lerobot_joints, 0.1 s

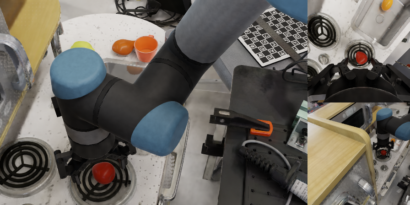R joints -196 -46 113 -157 -90 39, 564 -23 54, -1 0 -100, -82 -58 1, 79. Camera 373 320 775, 14 -58 -80, -97 -24 0
{"j1.pos": -195.9, "j2.pos": -46.1, "j3.pos": 112.8, "j4.pos": -156.5, "j5.pos": -90.2, "j6.pos": 38.8, "grip.pos": 93}

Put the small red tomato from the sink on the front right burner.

{"j1.pos": -196.4, "j2.pos": -54.7, "j3.pos": 115.8, "j4.pos": -150.9, "j5.pos": -90.2, "j6.pos": 38.4, "grip.pos": 100}
